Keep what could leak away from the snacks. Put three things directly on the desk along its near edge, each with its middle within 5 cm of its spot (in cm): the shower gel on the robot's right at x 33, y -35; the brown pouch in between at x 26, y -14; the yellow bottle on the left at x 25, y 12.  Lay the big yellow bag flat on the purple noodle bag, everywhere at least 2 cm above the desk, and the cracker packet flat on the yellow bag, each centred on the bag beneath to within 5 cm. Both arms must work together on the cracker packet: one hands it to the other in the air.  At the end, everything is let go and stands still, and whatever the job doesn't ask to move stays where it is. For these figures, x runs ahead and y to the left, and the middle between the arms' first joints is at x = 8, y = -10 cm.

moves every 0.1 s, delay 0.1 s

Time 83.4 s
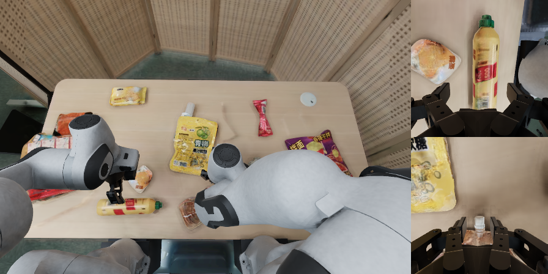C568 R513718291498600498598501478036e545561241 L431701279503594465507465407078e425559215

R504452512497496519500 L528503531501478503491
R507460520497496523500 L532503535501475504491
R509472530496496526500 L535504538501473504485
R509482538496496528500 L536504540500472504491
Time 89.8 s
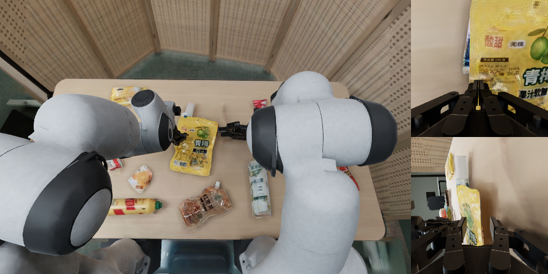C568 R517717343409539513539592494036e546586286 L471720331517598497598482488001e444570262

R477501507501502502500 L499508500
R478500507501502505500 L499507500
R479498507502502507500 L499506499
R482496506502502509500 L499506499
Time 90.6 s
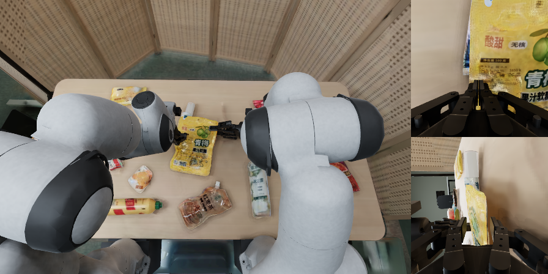C568 R508716344406531513531595495036e544589288 L471720332518598498598482487001e444570262

R495495506501502504500 L471468505
R495495505501502503500 L463462504
R496496505501503503500 L456460503
R498497504501502502500 L454461502
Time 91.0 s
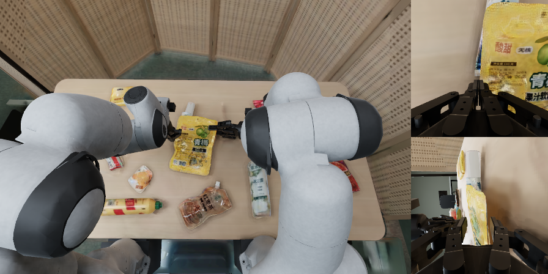C568 R507715345405529513528596495036e544589288 L463714335517599500598483488001e441568259

R499498502 L453463500
L466471496
R500500500500501501464 L468477501498501499514
R500500500500501500464 L468481507498501499510
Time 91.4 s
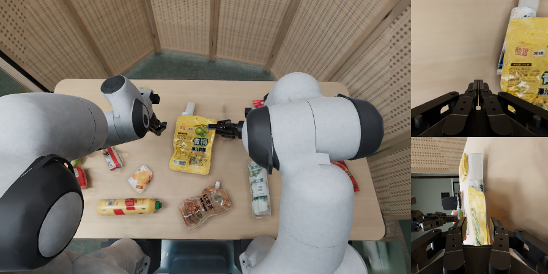C568 R506715345405527515527596496032e545589289 L451708338518598500598482489003e436566256

R500500499500500500468 L464483515497500498508
R500500499500500500477 L472485513
R500500499500500500486 L472489520498500498514
R501501499499500500493 L473494524498500498514
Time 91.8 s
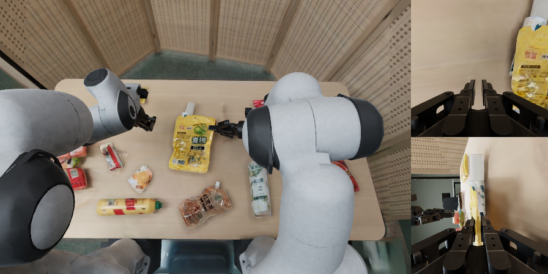C568 R506714346405527515526596496007e545590289 L443705342519598500598481490013e434566256

R501501499499500499493 L470498530497500498511
R501501499499500499493 L477499524497500498500
R501501499 L476499527497500497513
R501501499 L475499529497499496514
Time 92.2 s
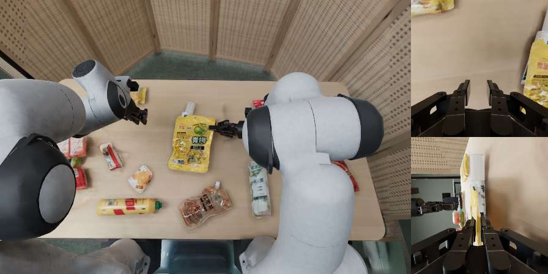C568 R506714346405526515526596496007e545590289 L435706349520598500598480490025e432568261

R501501499 L471498534498499496514
R501501499 L477497527498499497506
R501495499499500501493 L475497528498499497513
R501489499500500503493 L475497530497499496513
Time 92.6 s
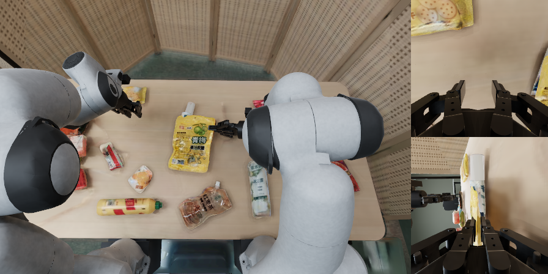C568 R506714346405526515526596496007e545590289 L426707358522598500597478492042e429572268

R501482499500500505493 L471496534498499496511
R501482499500500505493 L477496528498500497500
R501472499500500505493 L475496529498500497514
R500462498501500506493 L475496531498500497514
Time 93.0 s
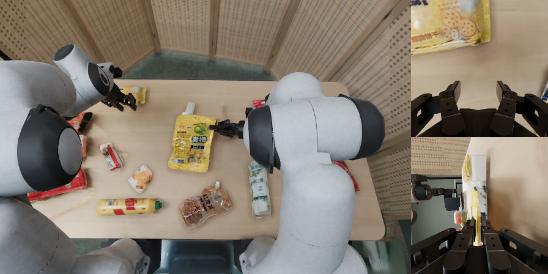C568 R507713346404525516524597496007e546589288 L418708366524597500597476493053e427577274

R498452498501499506493 L471496535498499496513
R498456497501499506493 L476495528498499497505
R499460496501499505493 L476495528498499497513
R500466495500499504493 L478495526498500497513
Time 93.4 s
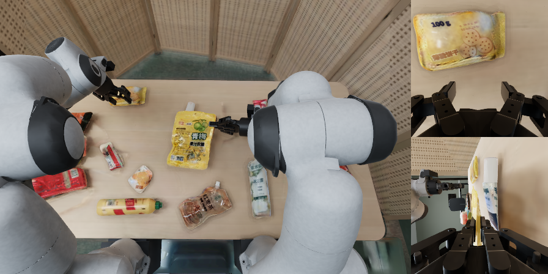C568 R506705347404521516521598497007e547586286 L411709374527596500596473495069e424582279

R500470494500499504493 L479493526498500497510
R500472494500499503493 L480493524498500497500
R499474495500499503493 L483492521498500498500
R499477495500499503493 L488492515
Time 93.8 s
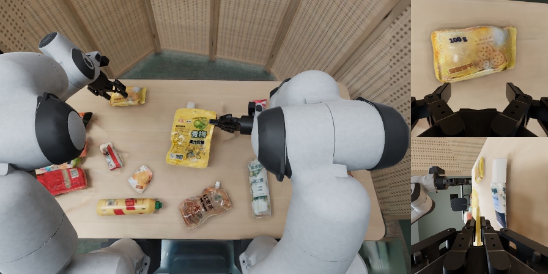C568 R506702347404520516520598497007e547583283 L406710379529596500596471496079e421587283

R499480495500499503493 L491491512498500498506
R499483495500499503493 L492490510498500498506
R500485495 L492489509
R500485495 L491489509
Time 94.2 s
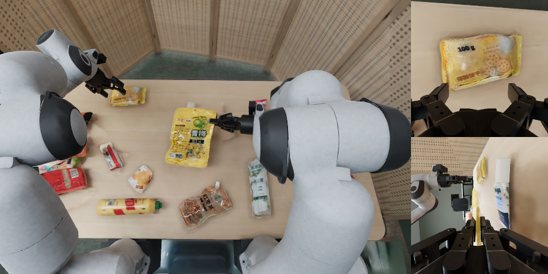C568 R506700346403520517520598496007e548582282 L403711383530595500595470496085e419590286

R500485496 L491489509
R500486497 L492489509
R500490498 L493489507
R500494498 L495488505
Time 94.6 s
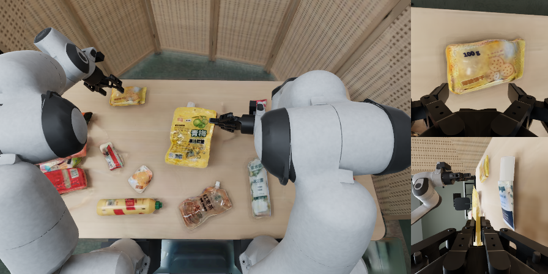C568 R506697346403518516518598497007e548581281 L401711385530595500595470497085e418592287

L497488502
L498488501
R500503500 L498487500
R500503501 L498487500
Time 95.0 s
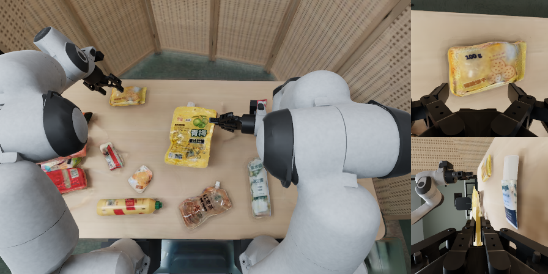C568 R506696345403517516517598497007e549580280 L401711386530595500595470497085e418593288

R500502501 L498488500
R500502501 L498492500
R500502501 L500495499
R500502501 L501498498
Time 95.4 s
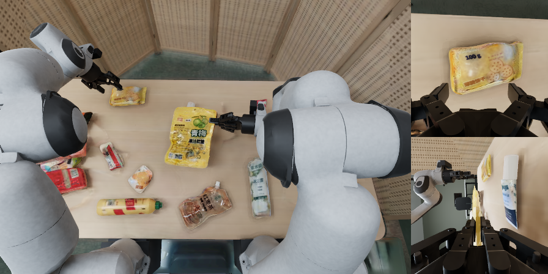C568 R506696345403517516517598497007e549580280 L400709386531595499595469496085e418593288

R500502501 L502499497
R500502501 L501500498
R500502501 L500500497
R500502501 L500500497
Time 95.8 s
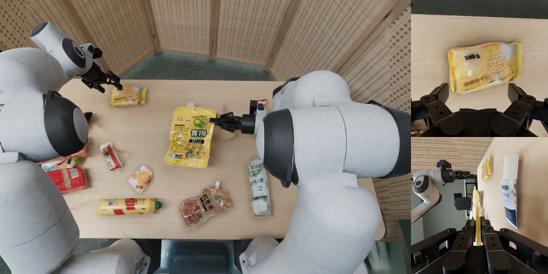C568 R506696345403517516517598497007e549580280 L400709387531595499595469496085e418593288

R500502501 L499500497
R500502502 L500500497
R500502502 L500500497
R499502502 L500499498
R499502502 L500499498
R499501502
hold
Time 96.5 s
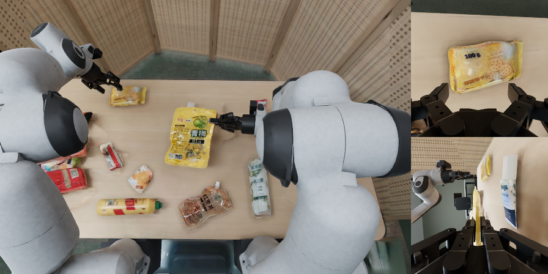C568 R507696345403518516517598496007e548580281 L400709386531595498595469496085e418593288

hold
hold
hold
hold
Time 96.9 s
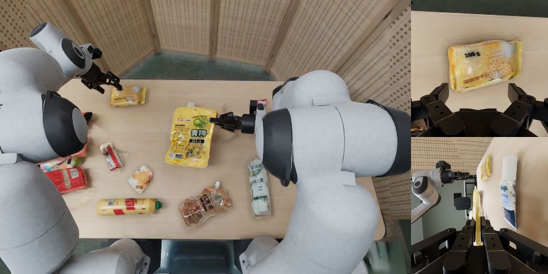C568 R507696345403518516517598497007e549580281 L400708385531595498595469496085e418592287

hold
R511500497501499500494
R522500495
R537500492
R548500491502499499494
R554500490
R540499492
